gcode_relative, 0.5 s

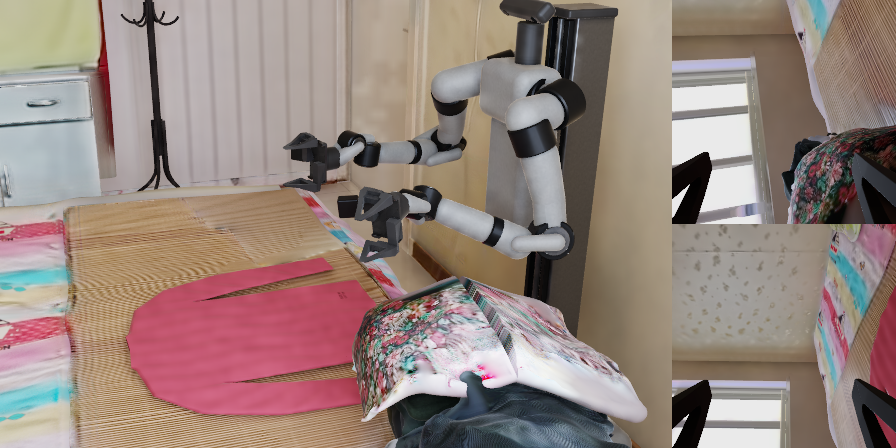R 501 -186 311, 96 28 2, 2 0 -100, 88. L 494 302 315, 77 60 -20, -16 -12 -98, 89. Camera 1014 1651 910, -30 -88 -36, -95 33 0

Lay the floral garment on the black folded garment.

T1 G91 G1 X0.0 Y0.0 Z0.0 A0.0 B0.0 C0.0 S90.0
T2 G91 G1 X0.9 Y-2.4 Z3.3 A0.1 B0.0 C-0.2 S90.0
